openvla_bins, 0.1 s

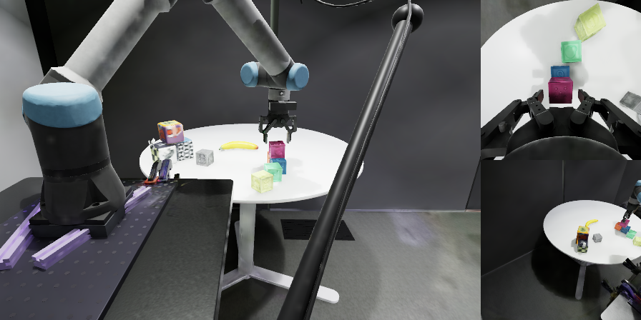R 139 -73 1086, 0 94 35, -100 3 -7, 76. Camera 436, 0 -93 -36

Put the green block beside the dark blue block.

128 128 128 128 128 128 229
